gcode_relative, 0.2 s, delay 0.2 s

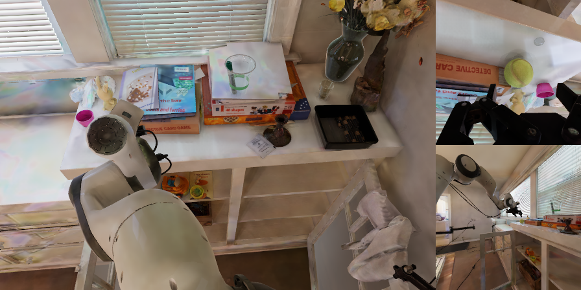R 807 98 484, 64 5 -77, -7 100 0, 89. Camera 229 1 1135, 56 -21 -80, -33 -94 1

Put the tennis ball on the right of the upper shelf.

G91 G1 X17.4 Y0.0 Z-15.7
